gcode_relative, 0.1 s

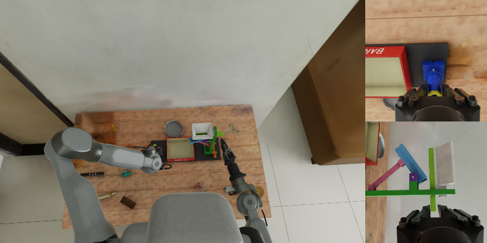R 454 -227 222, 97 25 -1, 1 2 100, 19. L 486 111 66, 50 0 -87, -2 100 -1, 26. Camera 48 -18 1272, 44 -2 -90, -4 -100 0

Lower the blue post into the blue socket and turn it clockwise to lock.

T1 G91 G1 X0.0 Y0.0 Z0.0 A0.0 B0.0 C0.0 S19.0
T2 G91 G1 X0.0 Y0.1 Z-2.2 A0.0 B0.0 C0.0 S0.0
